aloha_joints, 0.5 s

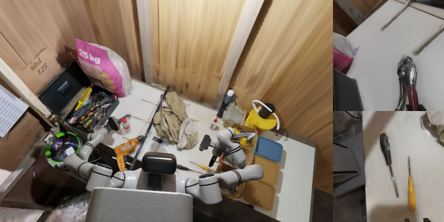R joints 24 72 -94 -106 -101 -115 148, 209 -317 134, -16 5 -99, 91 -37 -17, 27. L joints -17 -86 113 63 106 24 -114, 489 341 18, 69 -18 -70, -65 -58 -49, 14. Camera -180 -49 1373, 51 3 -86, 8 -100 2
[-0.296, -1.502, 1.971, 1.100, 1.849, 0.423, -1.992, 0.22, 0.414, 1.255, -1.636, -1.842, -1.766, -2.008, 2.580, 0.42]

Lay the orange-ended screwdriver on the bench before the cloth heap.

[-0.228, -1.414, 1.940, 1.306, 1.996, 0.509, -2.213, 0.46, 0.414, 1.255, -1.636, -1.842, -1.766, -2.008, 2.580, 0.43]
